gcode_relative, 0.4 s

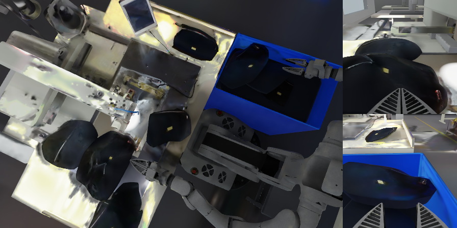R 201 -599 33, 89 0 -46, 0 -100 0, 47. L 789 312 107, 92 2 -39, 2 -100 0, 0. Camera 617 174 1462, 7 -14 -99, -91 -42 0

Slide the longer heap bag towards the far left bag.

T1 G91 G1 X0.0 Y0.0 Z0.0 A0.0 B0.0 C0.0 S48.1
T2 G91 G1 X9.6 Y12.0 Z-2.3 A-0.2 B0.0 C0.9 S0.0
